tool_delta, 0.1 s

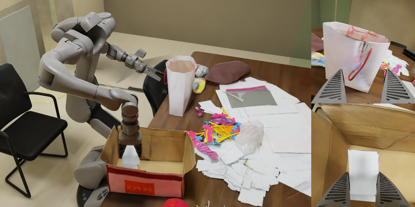R -122 1136 1214, -4 99 12, 100 4 4, 81. L 34 1050 1825, 88 36 -31, -20 -30 -93, 119. Camera 1265, 0 56 83, 100 0 0

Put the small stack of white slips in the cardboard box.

R497499517500499500475 L500500500500500500499
